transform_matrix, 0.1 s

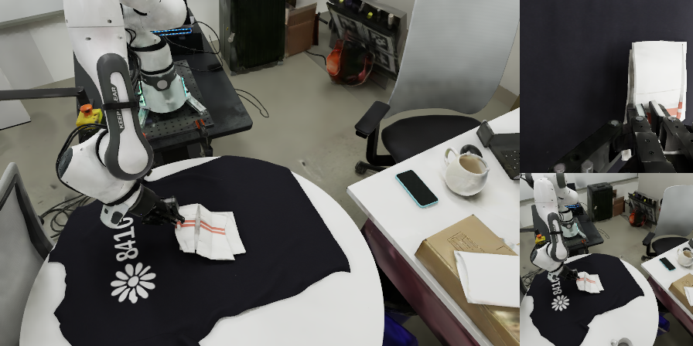R 534 -59 29, 12 58 -80, 18 78 60, 9. Camera 1165 -41 883, -63 22 -74, 34 94 -1
matrix: -0.975 0.184 0.122 0.534 0.221 0.781 0.583 -0.059 0.012 0.596 -0.803 0.029; gripper: 0.009

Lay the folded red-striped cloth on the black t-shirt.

matrix: -0.979 0.167 0.118 0.524 0.205 0.788 0.580 -0.105 0.004 0.592 -0.806 0.010; gripper: 0.000
